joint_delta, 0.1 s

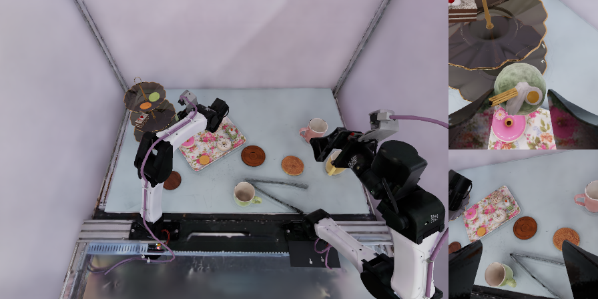R joints 25 42 93 -66 11 22, 156 -258 428, 94 20 -26, 12 -94 -31, 84. L joints -33 117 97 -55 -75 -75, 439 206 179, 58 77 -26, 80 -60 1, 54. Camera -176 9 951, 51 2 -86, 1 -100 -2

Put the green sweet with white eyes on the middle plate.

L510461458542469554497
